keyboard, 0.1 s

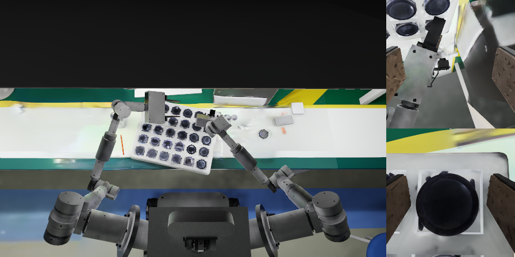R 119 1299 515, 9 82 57, 98 1 -18, 58. L -61 1175 504, 82 54 19, -1 -31 95, 65. Camera 1369, 2 95 32, 100 -2 0

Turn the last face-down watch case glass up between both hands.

R> r3 x1 L> x1
